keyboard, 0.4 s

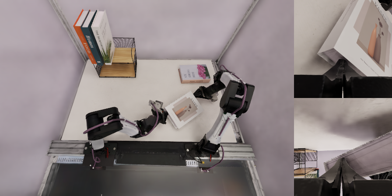R 313 782 458, -58 81 -5, 4 -4 -100, 0. L 123 771 335, 63 21 75, 75 -43 -51, 0. Camera 845, -1 87 50, 100 1 0

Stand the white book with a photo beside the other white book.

R> a14 r26 s13 i12 q5 j6 L> a14 r26 s16 i12 e5 j8
